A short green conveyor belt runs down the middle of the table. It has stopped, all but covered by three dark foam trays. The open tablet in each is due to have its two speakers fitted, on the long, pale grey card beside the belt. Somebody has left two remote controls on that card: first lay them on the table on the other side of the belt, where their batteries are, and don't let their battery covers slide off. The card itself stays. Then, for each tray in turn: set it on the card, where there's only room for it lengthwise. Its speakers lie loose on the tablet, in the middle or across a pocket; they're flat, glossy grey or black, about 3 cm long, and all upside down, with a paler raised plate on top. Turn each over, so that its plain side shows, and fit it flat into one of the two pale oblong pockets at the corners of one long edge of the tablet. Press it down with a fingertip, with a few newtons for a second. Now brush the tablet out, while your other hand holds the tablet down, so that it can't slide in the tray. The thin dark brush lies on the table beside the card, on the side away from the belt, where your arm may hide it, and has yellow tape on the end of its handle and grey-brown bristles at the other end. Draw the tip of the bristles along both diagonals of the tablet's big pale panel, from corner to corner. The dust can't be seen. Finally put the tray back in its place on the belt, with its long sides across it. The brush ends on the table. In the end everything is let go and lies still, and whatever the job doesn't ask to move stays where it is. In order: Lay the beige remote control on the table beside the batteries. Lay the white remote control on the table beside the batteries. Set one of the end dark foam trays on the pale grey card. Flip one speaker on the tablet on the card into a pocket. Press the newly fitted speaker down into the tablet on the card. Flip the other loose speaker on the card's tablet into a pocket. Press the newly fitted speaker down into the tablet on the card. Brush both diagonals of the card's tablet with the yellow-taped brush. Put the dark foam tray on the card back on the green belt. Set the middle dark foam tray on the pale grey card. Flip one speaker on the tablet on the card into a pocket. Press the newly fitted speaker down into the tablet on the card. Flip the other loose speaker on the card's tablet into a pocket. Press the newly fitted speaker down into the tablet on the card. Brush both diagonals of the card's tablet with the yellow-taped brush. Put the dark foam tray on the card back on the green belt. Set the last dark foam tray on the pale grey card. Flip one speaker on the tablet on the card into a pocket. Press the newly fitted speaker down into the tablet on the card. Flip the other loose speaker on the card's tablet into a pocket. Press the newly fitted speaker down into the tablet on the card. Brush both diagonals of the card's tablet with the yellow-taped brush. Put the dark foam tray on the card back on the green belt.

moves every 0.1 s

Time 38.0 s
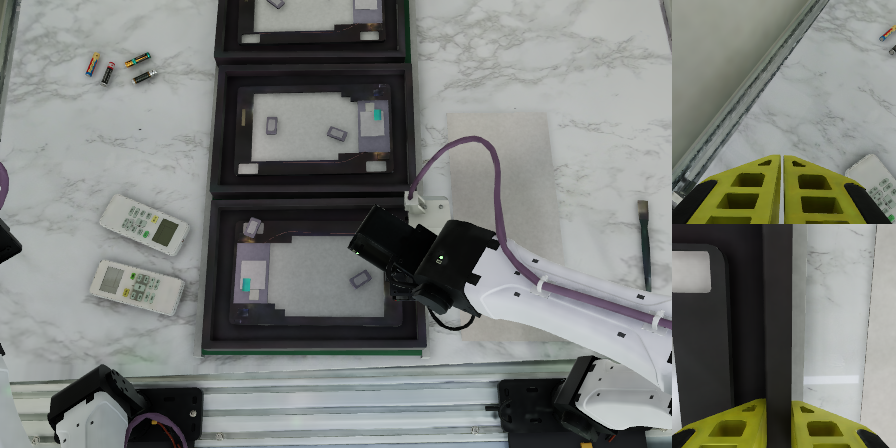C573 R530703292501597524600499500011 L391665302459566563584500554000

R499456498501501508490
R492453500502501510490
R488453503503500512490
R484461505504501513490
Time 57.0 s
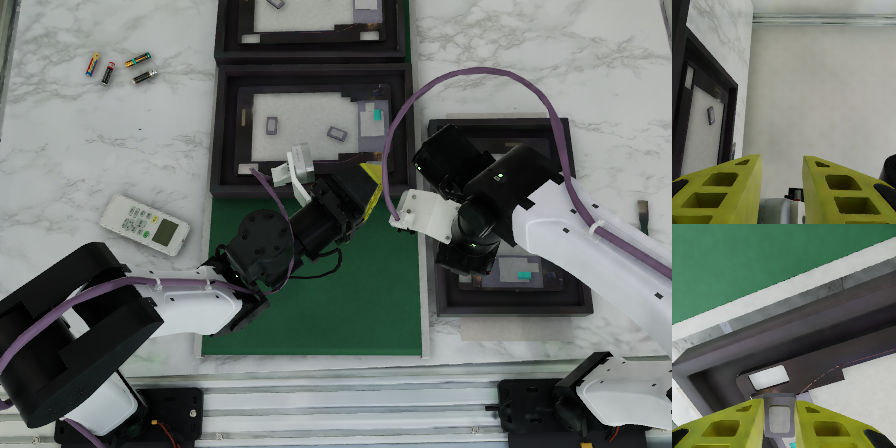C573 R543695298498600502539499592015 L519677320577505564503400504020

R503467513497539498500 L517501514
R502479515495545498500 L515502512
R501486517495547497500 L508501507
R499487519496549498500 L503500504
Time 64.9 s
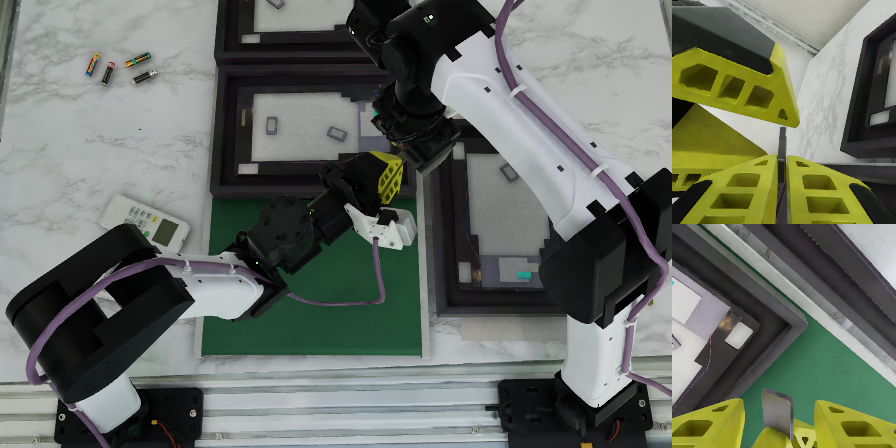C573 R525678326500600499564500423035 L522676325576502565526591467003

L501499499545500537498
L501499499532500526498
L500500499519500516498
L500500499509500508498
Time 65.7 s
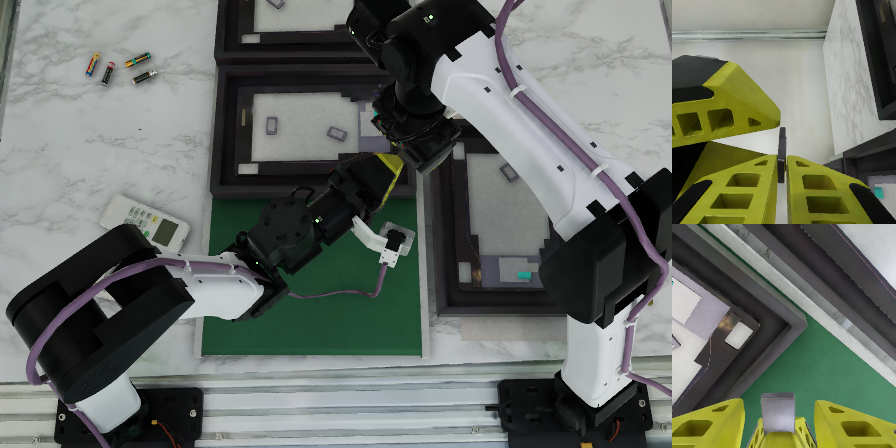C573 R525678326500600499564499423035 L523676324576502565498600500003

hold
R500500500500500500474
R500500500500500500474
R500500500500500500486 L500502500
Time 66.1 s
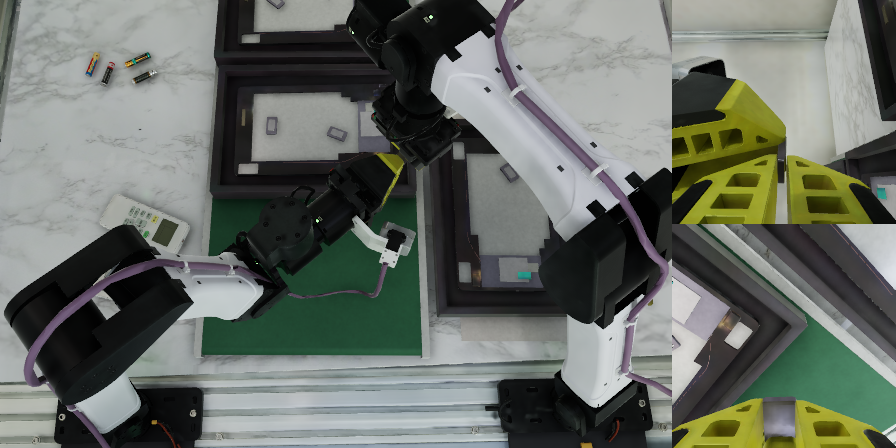C573 R525678326500600499564499423015 L523675324576501565499600500003

R500500500500500500495 L500502500
R500500500500500500495 L500502500
R500500500500500500495 L500502500
R500500500500500500504 L500502500
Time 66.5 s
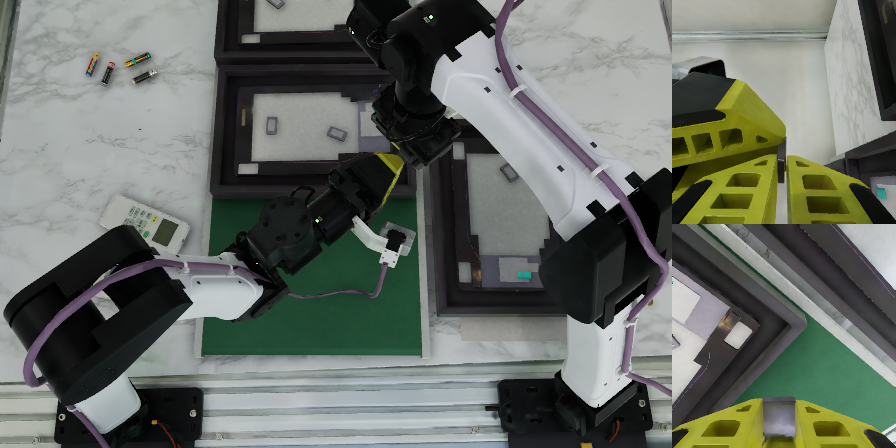C573 R525678326500600499564499423015 L523675324576501565498600500003

L500502500
L500502500
L500502500
L500502500499500500518
L500502500499500500518
L500502500499500500513
hold
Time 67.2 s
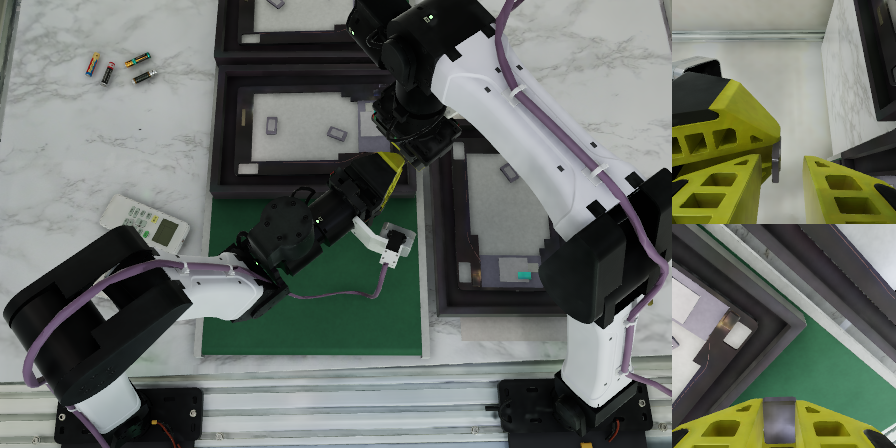C573 R525678325500600499564499423015 L523676324576502565498600499020

hold
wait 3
R511501507501499501500 L493498495
R522502514502497500500 L487496490
R530509500507486500500 L480495484
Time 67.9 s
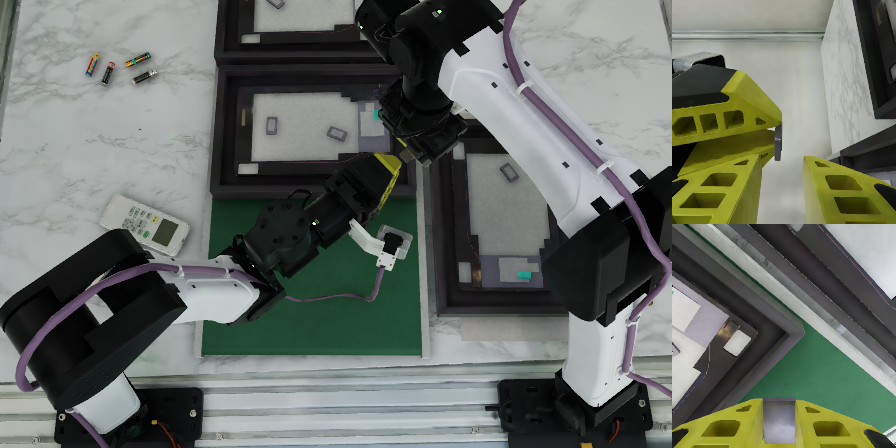C573 R528679327500600499565499424015 L521675323576503565498600498020

R532516483513475499500 L477494481
R527519466518465498500 L476495481
R516516468525460500500 L476495481
R509518471527457501500 L480497484
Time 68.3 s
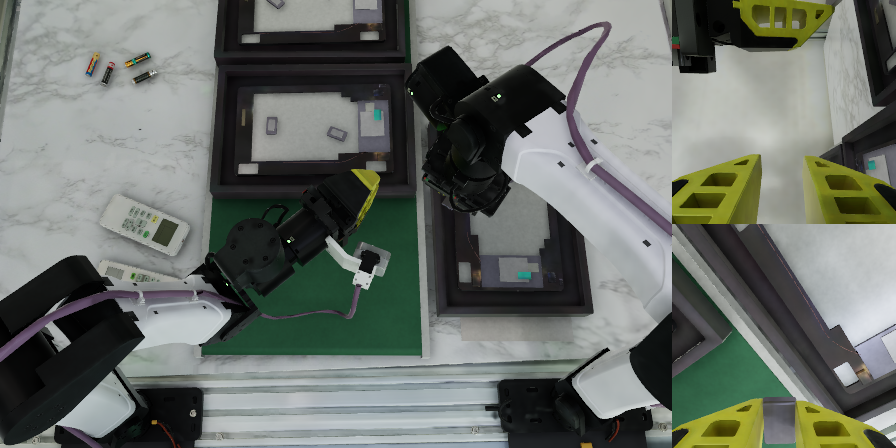C573 R540684313501600507581503442015 L515673317576502564499600499020

R508522472527456500500 L483499486
R508523474527457500500 L489503492
R508523474527458499500 L493507495
R503525485523467500500 L496508498
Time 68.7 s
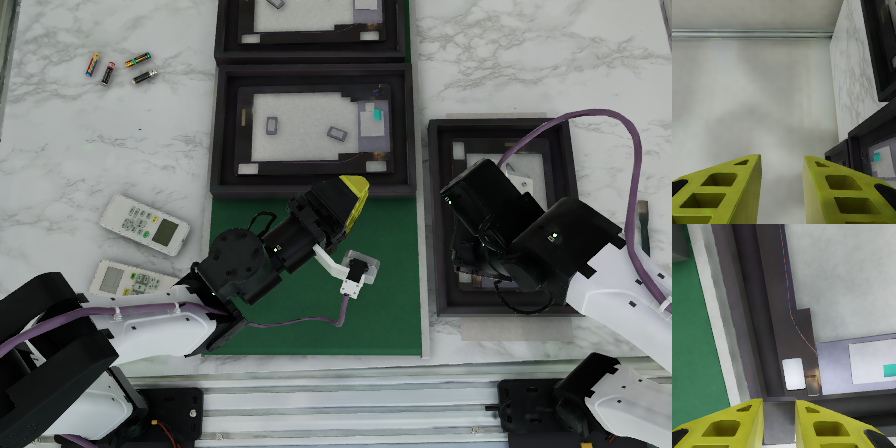C573 R547693295492596528598512487015 L511670314577499564501600500020

R499529495519475500500 L497509498
R494528507513486500500 L497509498
R492527511510491500500 L497509498
R490514514509495502500 L497507499
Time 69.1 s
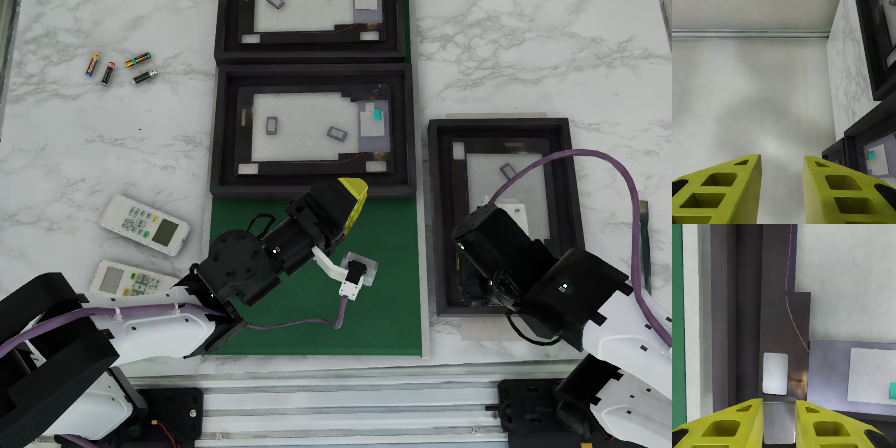C573 R549701292489594534599511502015 L511671314577501564500600500020

R490508513507497502500 L498504500
R492504511506498501500 L499502500
R494504509505498501500
R495505507504498500500
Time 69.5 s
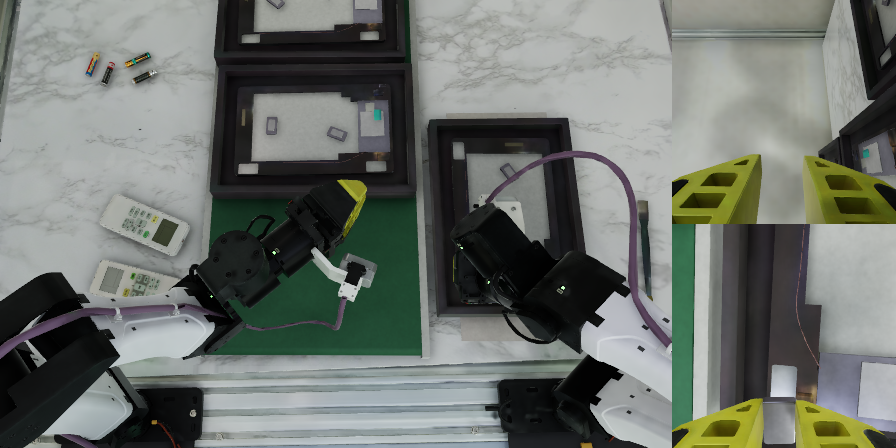C573 R547702294486592537599513504015 L511673314577502564499600499020

R496506506503498500500
R497505505503499500500
R498503504
R498500503
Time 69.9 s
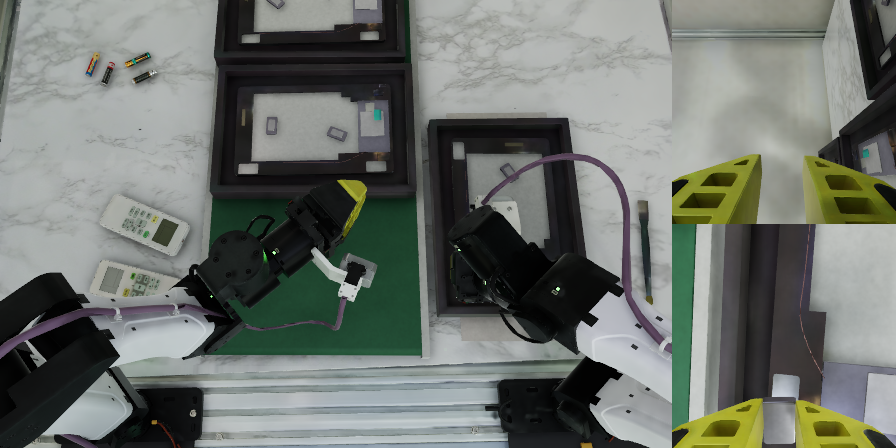C573 R547703295486591539599512506015 L510672314577502564499600499020

R498499502
hold
hold
hold
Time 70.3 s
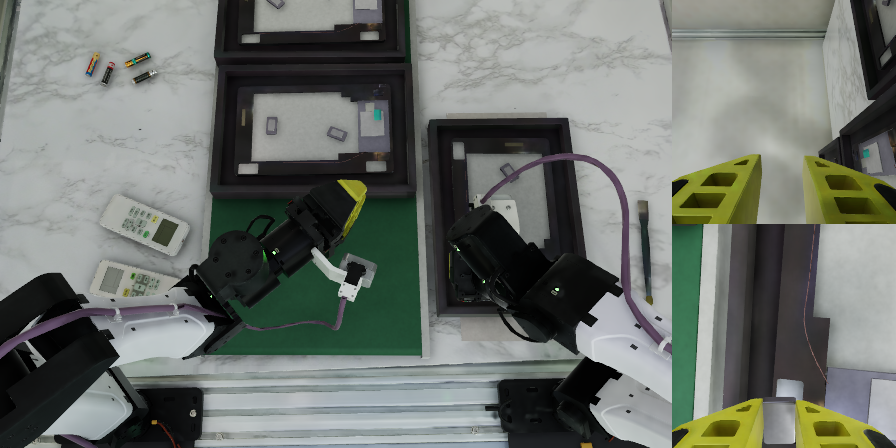C573 R546703296486591540599513506015 L510672314577502564499600499020

hold
R501504502498500499509
R501507504
R500507505498501499500
R499506505
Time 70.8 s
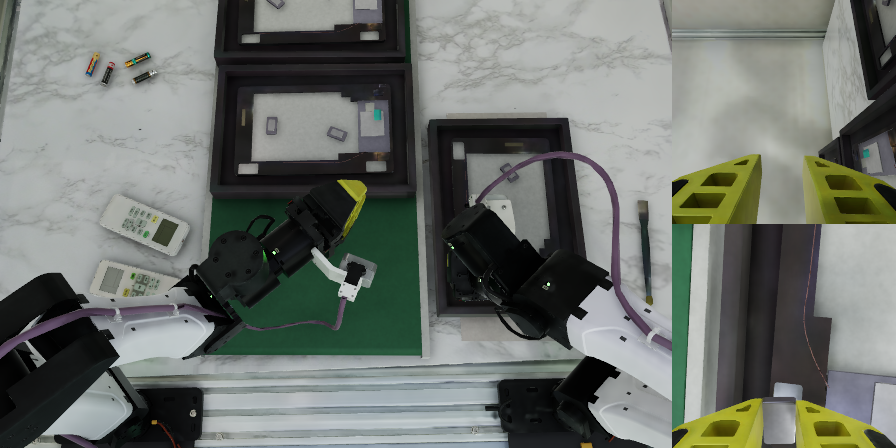C573 R546705296488592538599511507016 L510672314577502564499600499020

R500506505499502501500
R500506505
R501507503
R501508502
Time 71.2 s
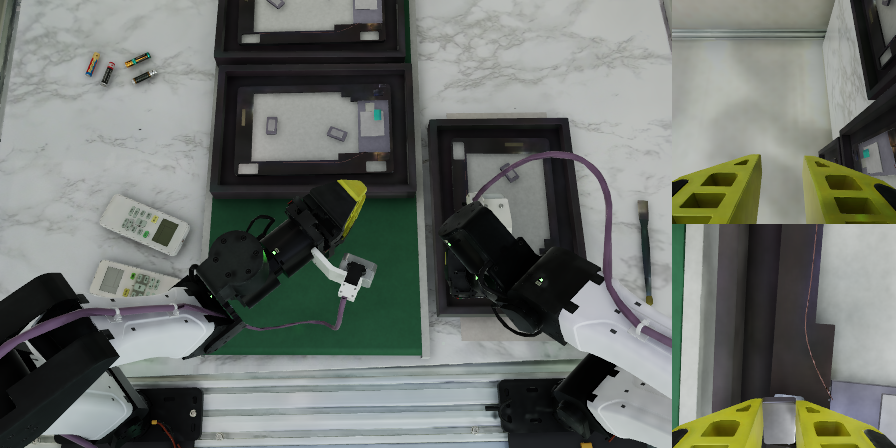C573 R546707297488592538599510506016 L510672314577502564499600499020

R501506501
R501503501
hold
hold
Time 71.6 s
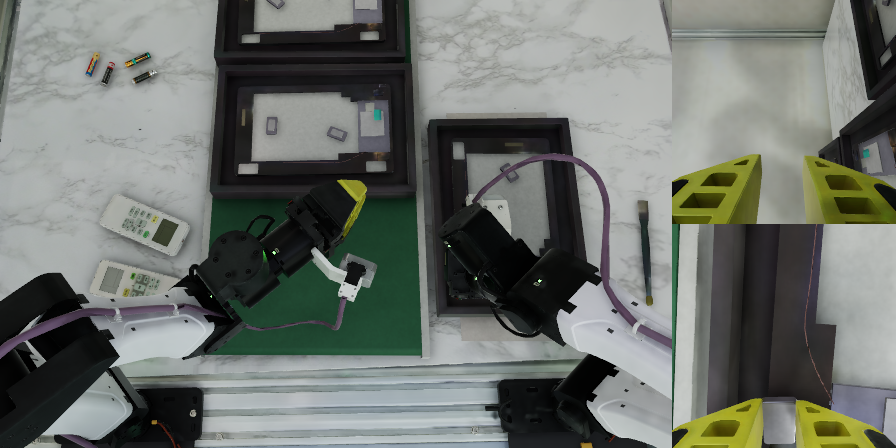C573 R546708297488592538599510506016 L510672314577502564499600499020

hold
R501502501
R501503500
R500503499
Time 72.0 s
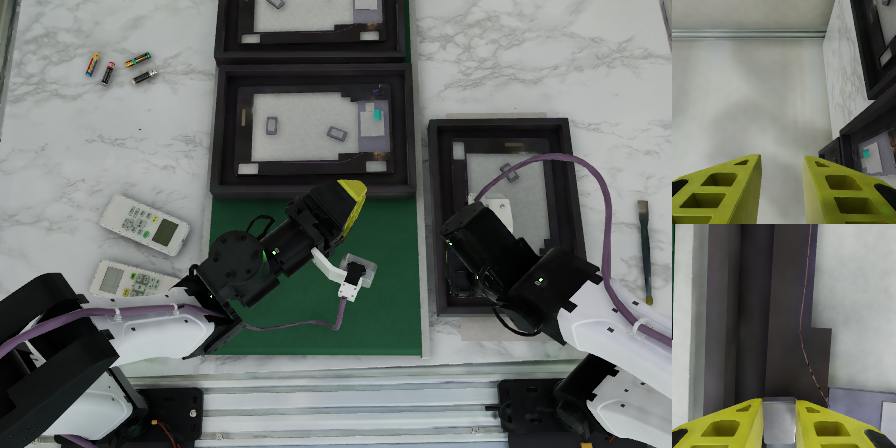C573 R546708297488592538599511505016 L510672314577502564499600499020

R499502499
hold
hold
hold
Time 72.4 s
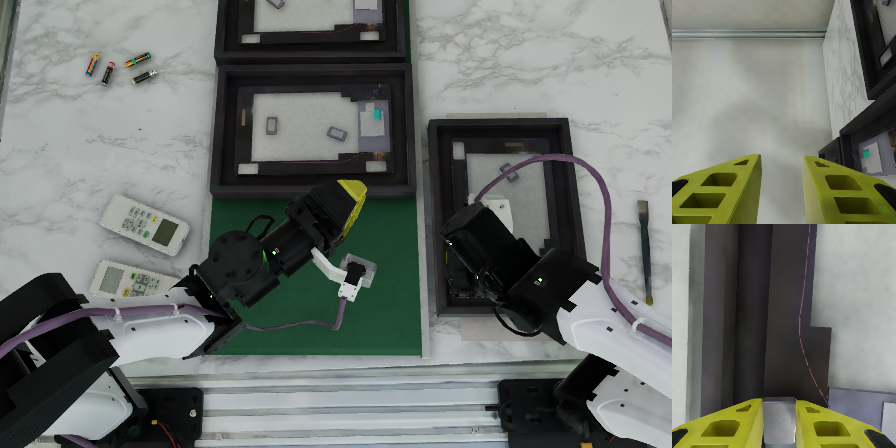C573 R546708297488592538599511505016 L510672314577502564499600499020

R500500498
R502500496
R503500495
R505500494
R505500493
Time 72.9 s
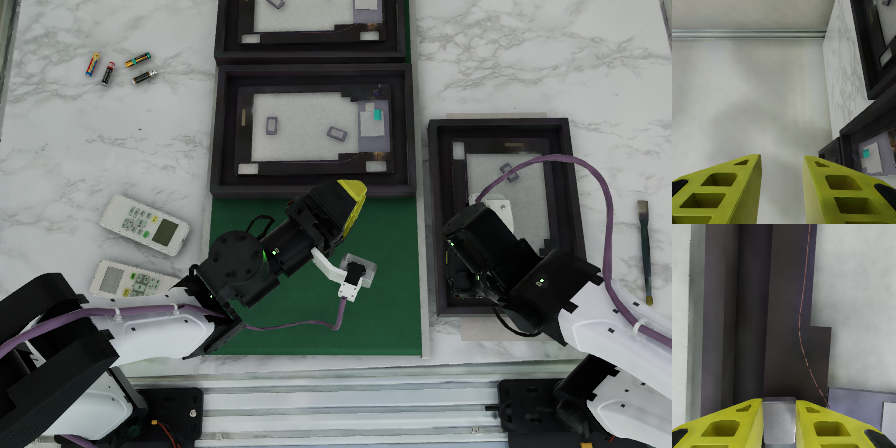C573 R546708297488592538599511505016 L510672314577502564499600499020

R505500491
R504500490
R504500489
R504500490
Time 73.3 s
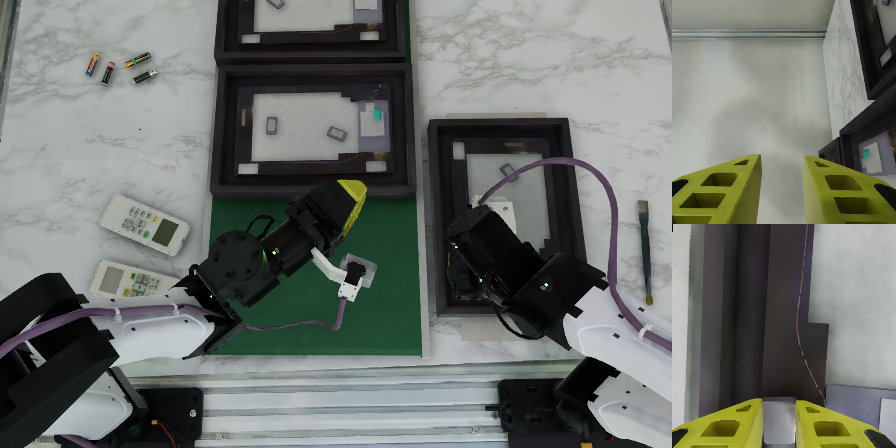C573 R547708297486591539599513505016 L510672314577502564499600499020

R504501491497500498500
R504501491497500498500
R504501491497500498500
R504501491497500498500
R504500493
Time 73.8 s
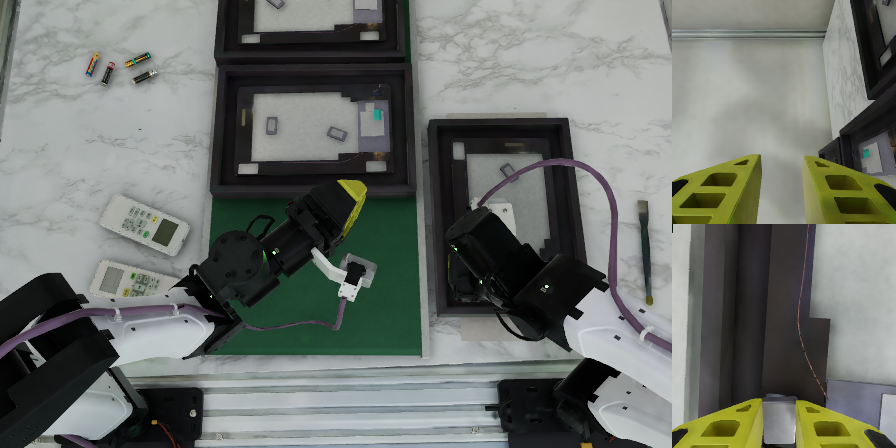C573 R547708296487591538599512506016 L510672314577502564499600499020

R504500494
R503500496
R503500497
R502500498
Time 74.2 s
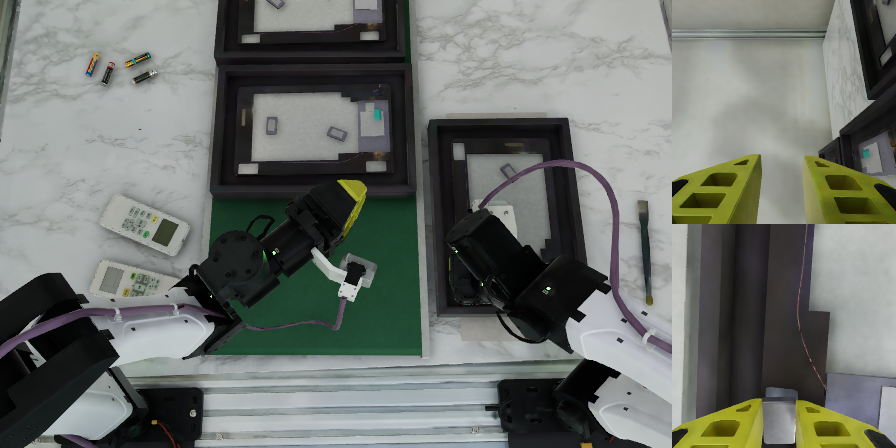C573 R547708295487592537599512506016 L510672314577502564499600499020

R502500499
hold
hold
R501500500500501500514
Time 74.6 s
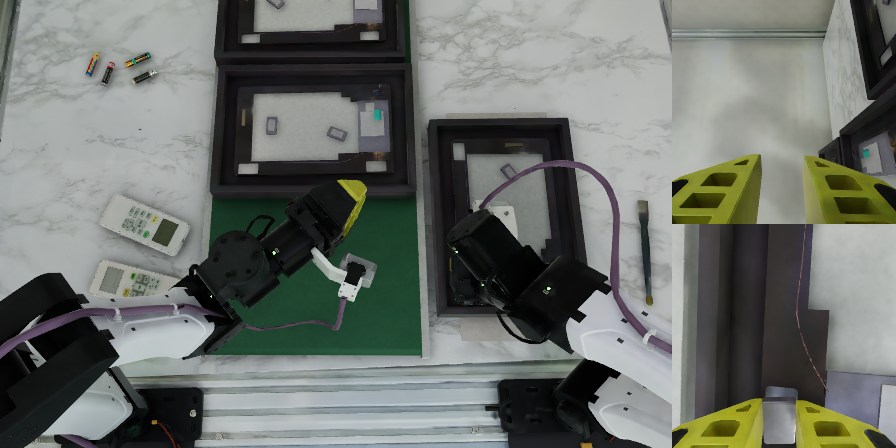C573 R548708294487592537599512505018 L510672314577502564499600499020

R501500500500501500506
hold
R499499502
R498499503
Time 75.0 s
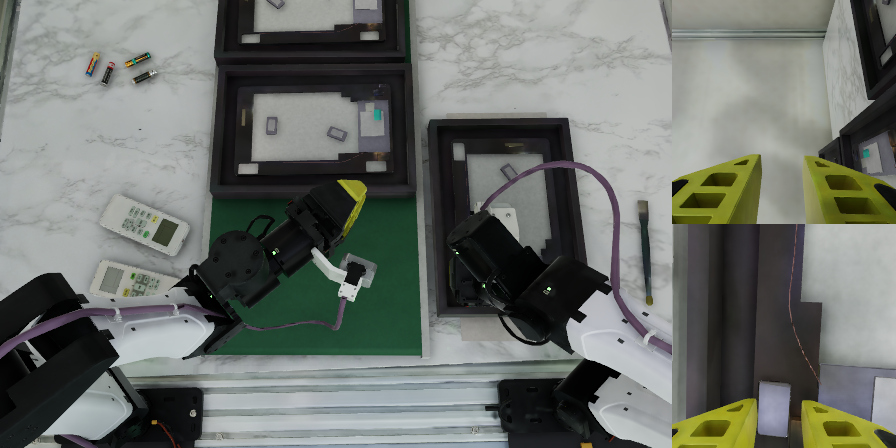C573 R548709294488593536599511505022 L510672314577502564499600499020

R498499503
R498499503
R498499503
R498499502
R498495501498500500511
R497490501494500498511
R496491500485501495507
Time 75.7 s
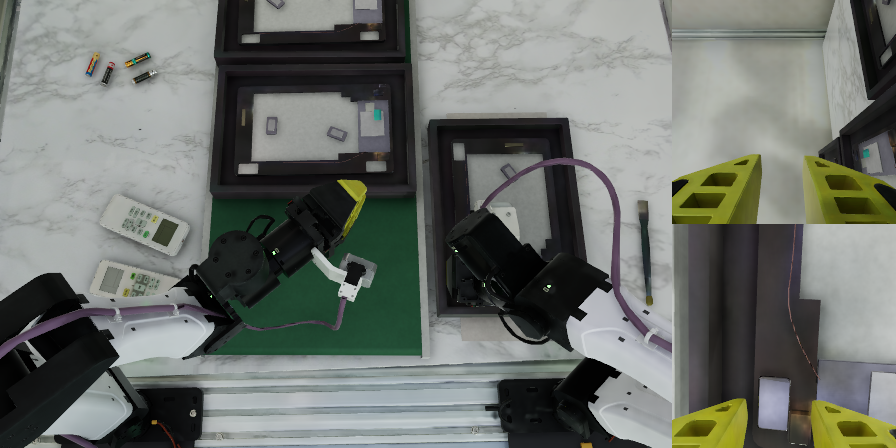C573 R548708293489593535599510504032 L510672314577502564499600499020

R493494499476502493500
R495499496472502492500
R498502491471501492500
R501502488479500495500
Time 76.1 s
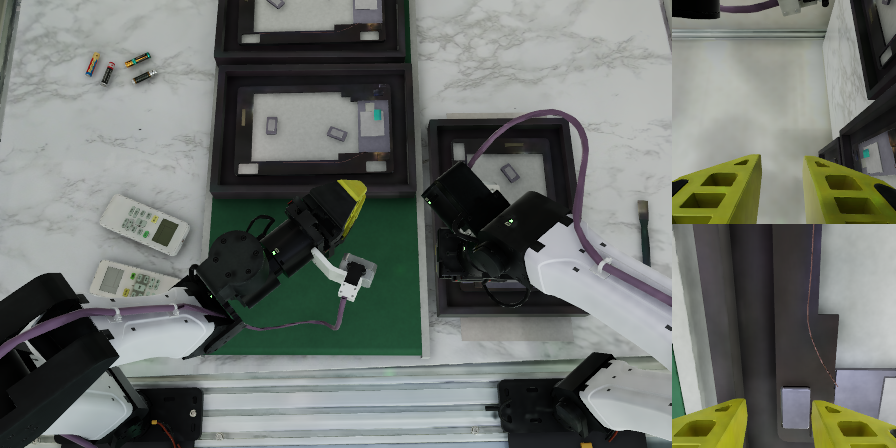C573 R545706296497599512600503498032 L510672314577502564499600499020

R502502488486499497500
R503501489491498499500
R501501493494498499500
R500500496496498500500
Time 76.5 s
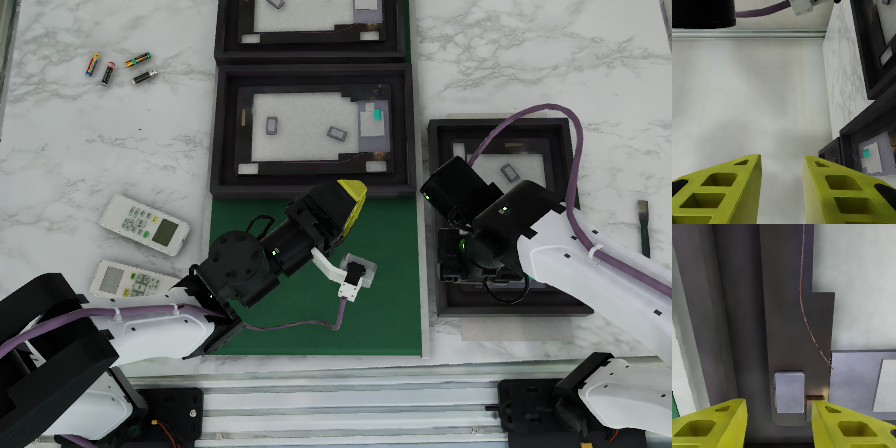C573 R546706293499600505600501497032 L510672314577502564499600499020

R499500498497497500500
R499501499497497500500
hold
hold
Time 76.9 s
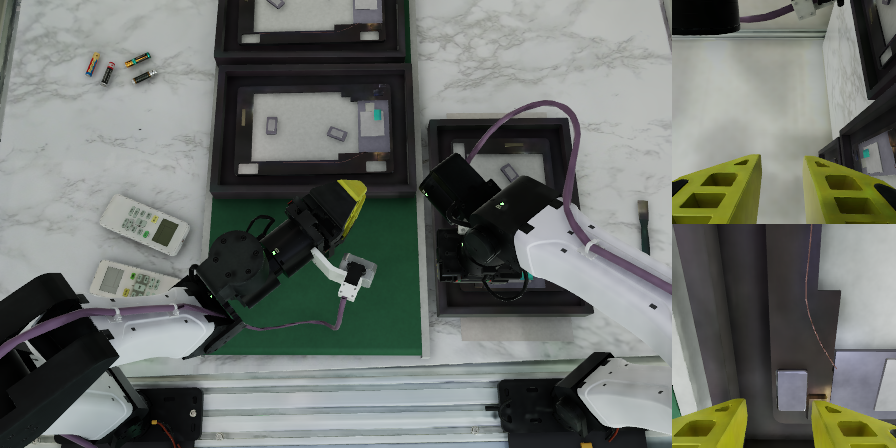C573 R546706293499600502600501499032 L510672314577502564499600499020

hold
hold
hold
hold
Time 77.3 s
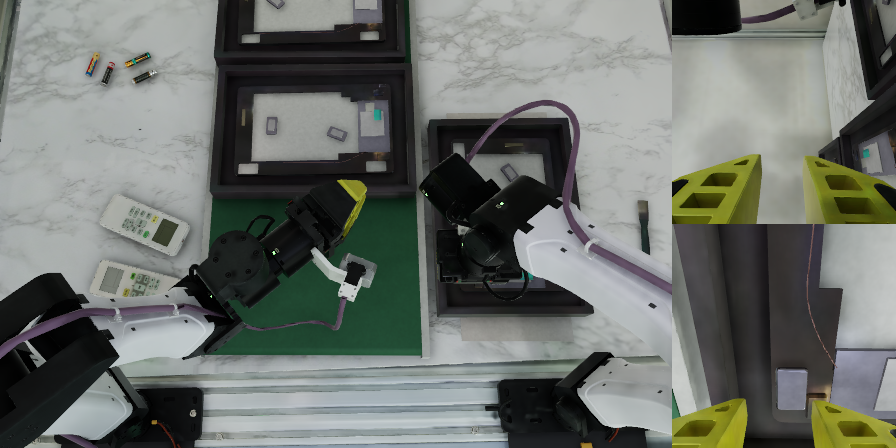C573 R546706293499600502600501500032 L510672314577502564499600499020

R500500500500501500467
R500500500500501500467
R500500500500501500487
hold
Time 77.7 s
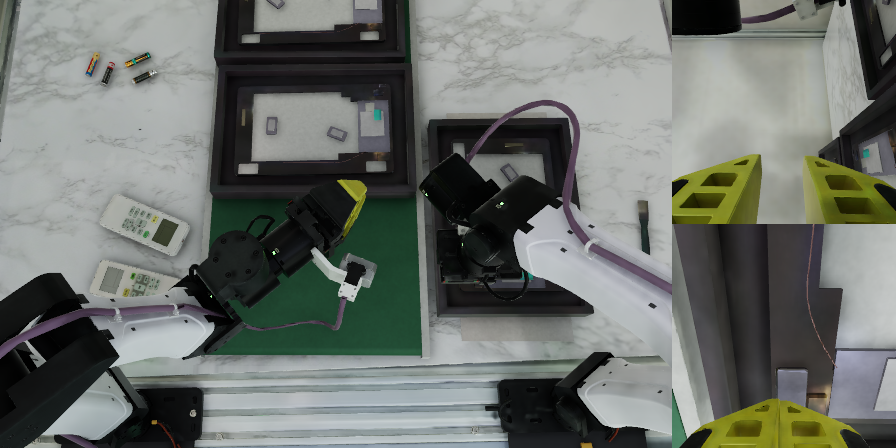C573 R546706293499600502600501500000 L510672314577502564499600499020

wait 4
R502502501
R503504501
R504506501
R505508500
R504511499
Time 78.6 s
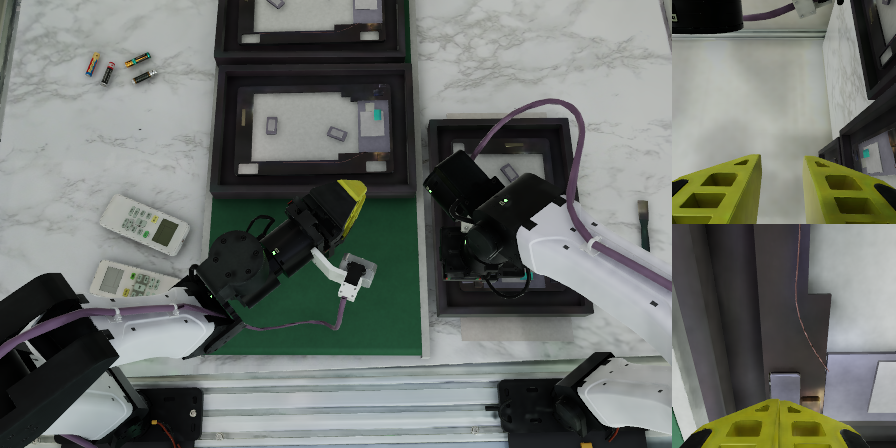C573 R547706293499600502600501498000 L510672314577502564499600499020

R503514499
R501513499
R500510500
R499507500502498501500
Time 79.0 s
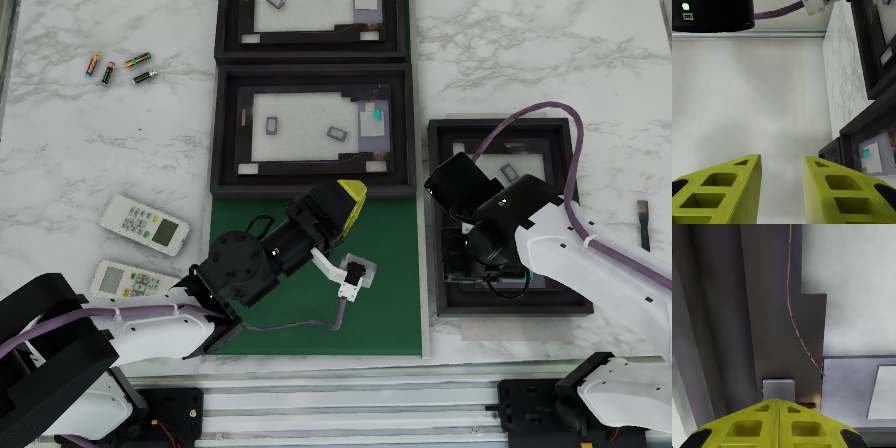C573 R548708293500600501600500498000 L510672314577502564499600499020

R500507500
R500507499
R500506500
R500504500
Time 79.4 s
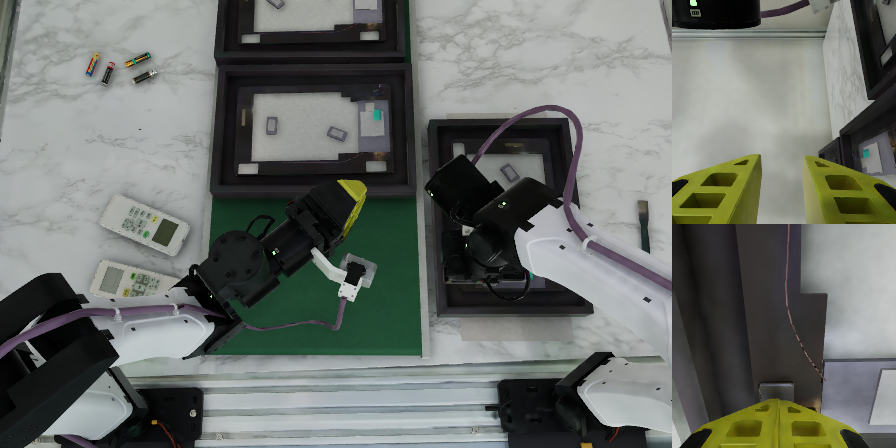C573 R548709293500600501600500498000 L510672314577502564499600499020

R499503501
R500502500
hold
hold
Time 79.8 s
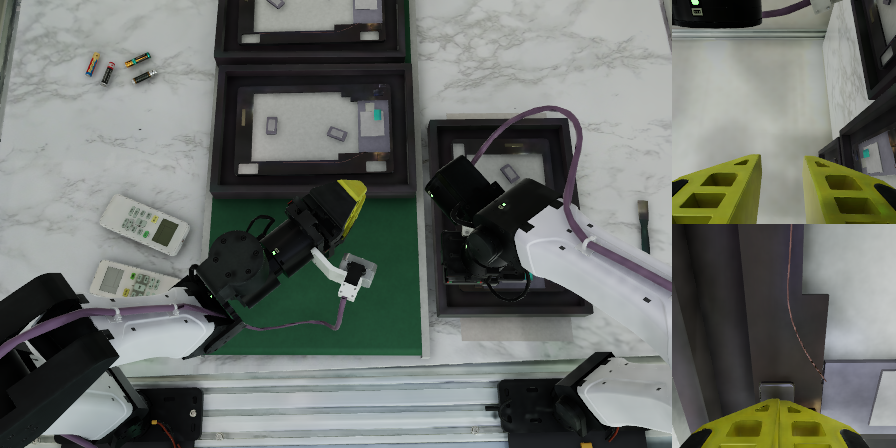C573 R548709293499600501600501499000 L510672314577502564499600499020

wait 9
R500498500
R500495500
R500487500
R499480501
R500466502
R500453503501499500500
R511457523500490500531
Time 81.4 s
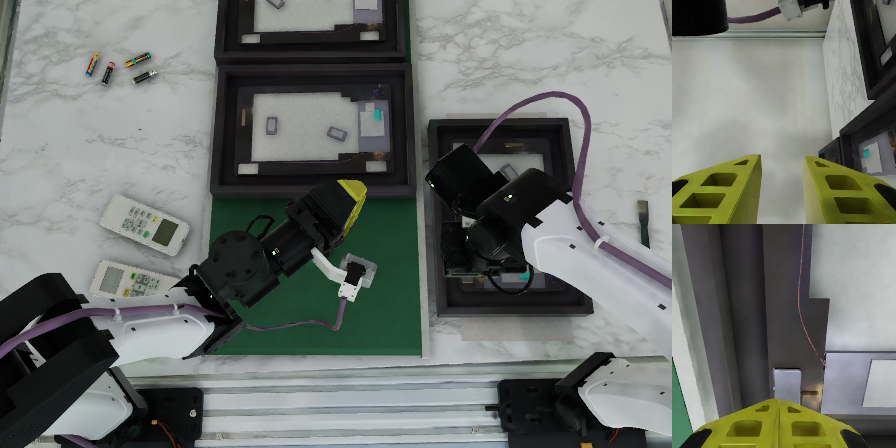C573 R547702296497600504600502500005 L510672314577502564499600499020

R524468539498482498531
R535482554496475497521
R535493558494468496500
R532496560494464497500
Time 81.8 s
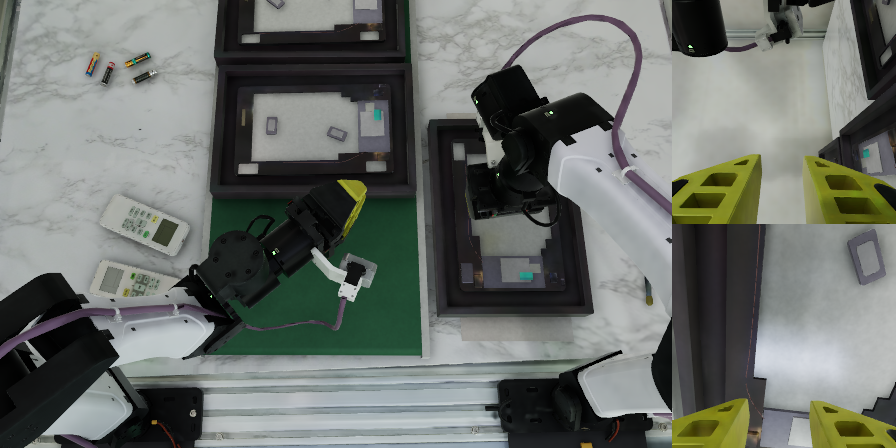C573 R557697315499600503599501517030 L510672314577502564499600499020

R530494561495462498500
R523501548496466499500
R518511534496472499500
R509519512495480499500
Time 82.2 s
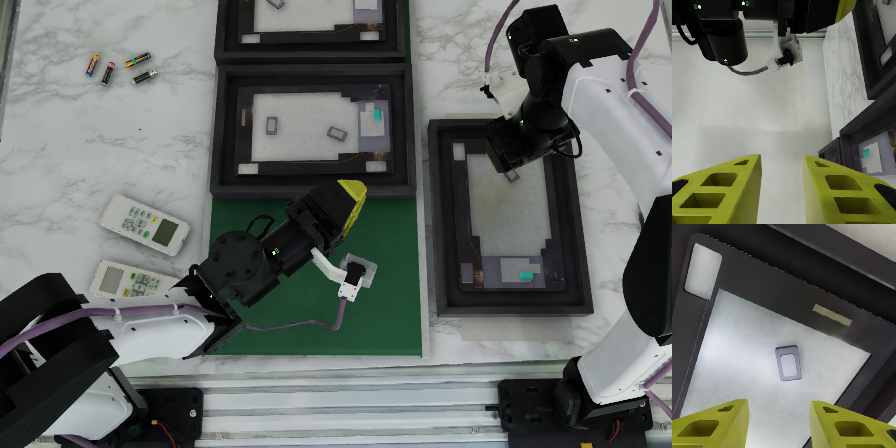C573 R565699332500600501590500543030 L510672314577502564499600499020

R504520505496488500500
R500512505499493500500
R500507504500497500500
R500505501
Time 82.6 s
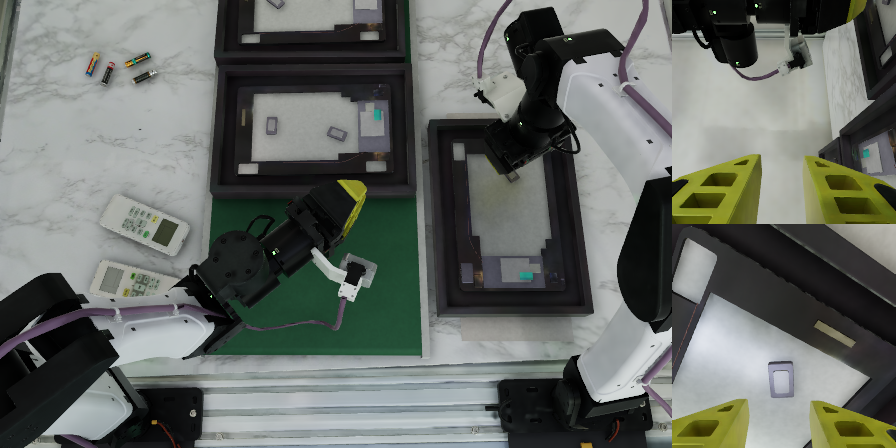C573 R565702333500600500586500550030 L510672314577502564499600499020

R501505500
R501505499
R501505499
R501504499
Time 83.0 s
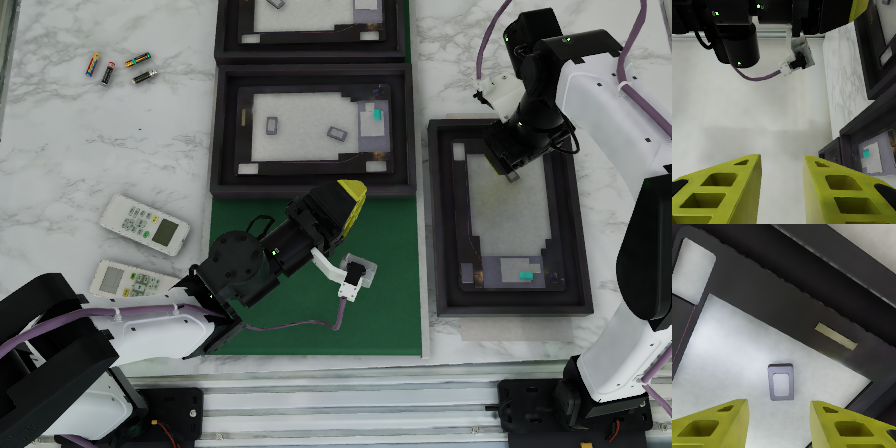C573 R565703333500600500586500551030 L510672314577502564499600499020

R501503499
hold
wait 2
R500506500500498500500
R500510501500496500500
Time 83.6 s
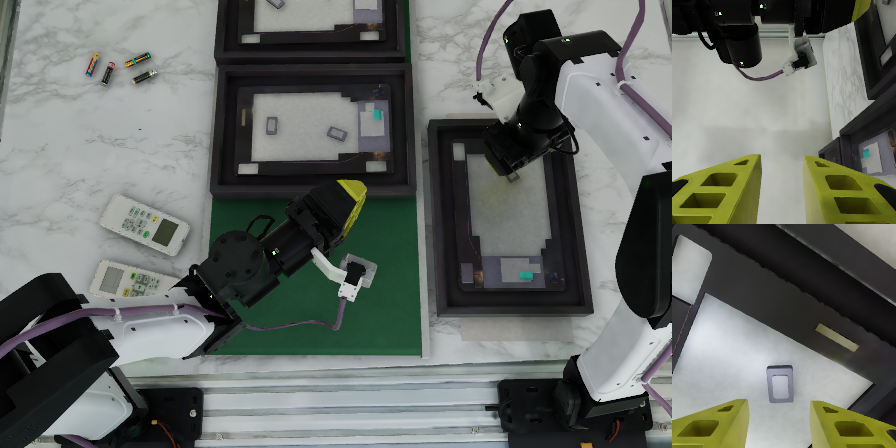C573 R566704333500600499586500551030 L510672314577502564499600499020

R500513501500495500500
R500509502500496501500
R500507502
R500506502
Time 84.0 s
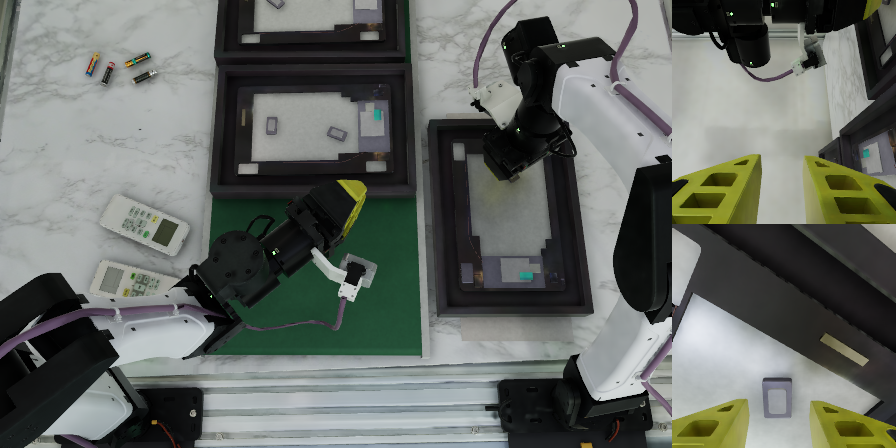C573 R566707333501600498584501554030 L510672314577502564499600499020

R499508501
R498508500
R498508499
R498505500
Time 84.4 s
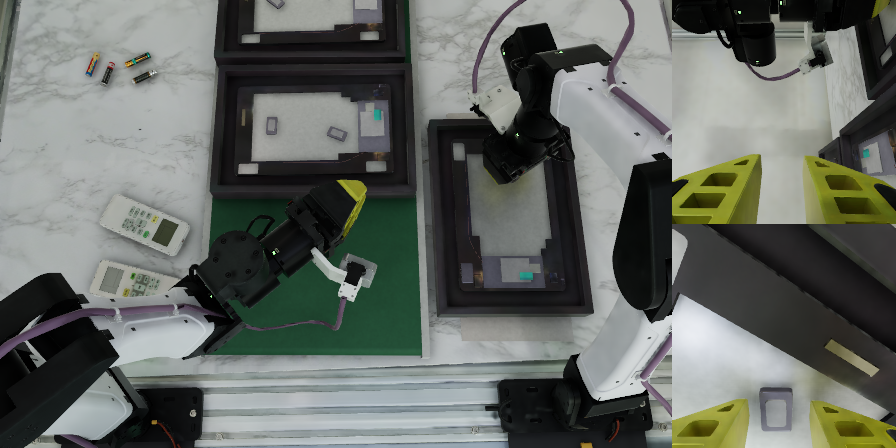C573 R566710332501600498584501555030 L510672314577502564499600499020

R498503500
R498500502
R498500502
R498500502
R498500502
R498500501
R498500501
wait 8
R499500500500500500479
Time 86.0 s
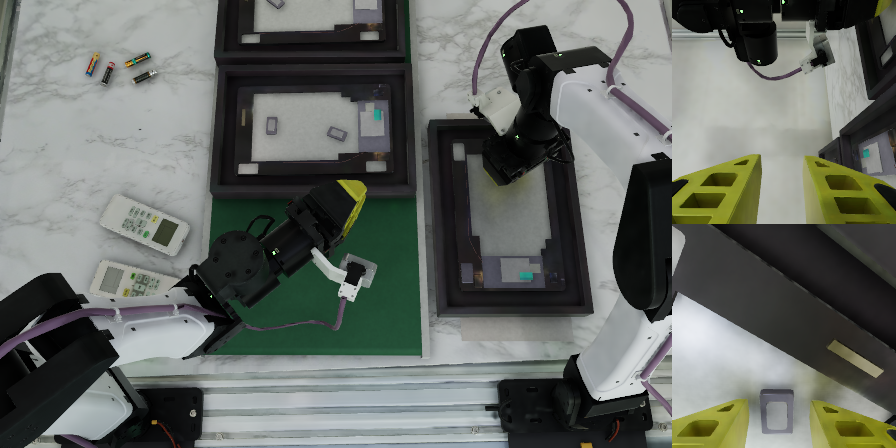C573 R566710332500600498584501555026 L510672314577502564499600499020

R499500500500500500479
R498500499500500500488
R500500499500500500494
R500500498499500500494
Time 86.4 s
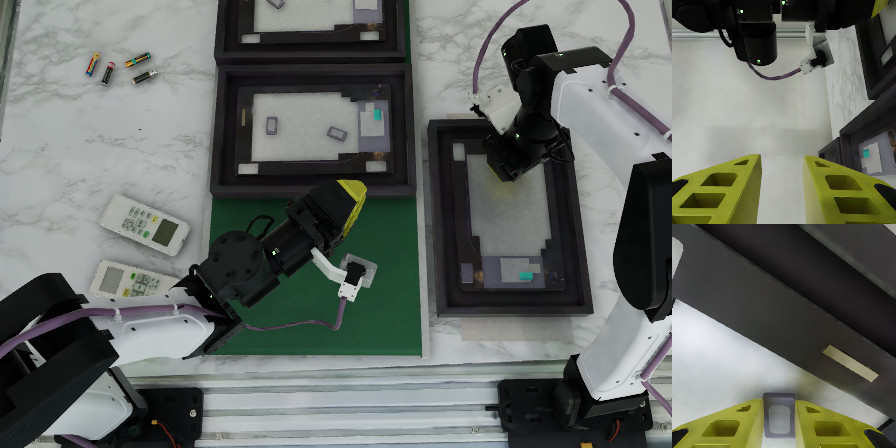C573 R566710333500600499584501554015 L510672314577502564499600499020

R501500498499500500495
R500500498499500500504
hold
R500488499 L507502505
R500477499 L513503511
